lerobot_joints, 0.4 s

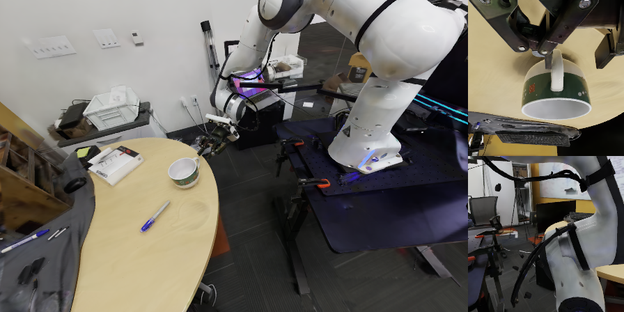R joints -53 64 13 -99 71 108 20, 565 -159 64, 58 79 -19, -81 59 0, 54. Camera 422 375 558, 1 -71 -70, -99 9 -10
{"j1.pos": -52.9, "j2.pos": 63.5, "j3.pos": 12.8, "j4.pos": -99.3, "j5.pos": 71.5, "j6.pos": 108.1, "j7.pos": 20.4, "grip.pos": 61}

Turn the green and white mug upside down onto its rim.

{"j1.pos": -51.1, "j2.pos": 69.6, "j3.pos": 14.5, "j4.pos": -90.0, "j5.pos": 69.1, "j6.pos": 105.5, "j7.pos": 23.7, "grip.pos": 50}
